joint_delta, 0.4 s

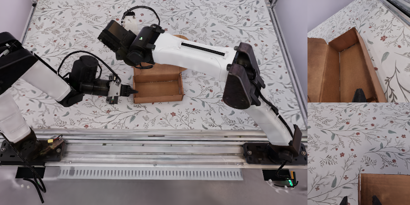R joints 65 140 130 -46 39 47, 342 86 149, 76 12 -64, 12 -99 -5, 29. L joints -41 105 25 51 40 49, 203 73 64, 7 -93 -36, -87 11 -47, 0. Camera -179 13 750, 45 -1 -90, 1 -100 2

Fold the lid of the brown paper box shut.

R522459481463512524501 L499498499487495501500
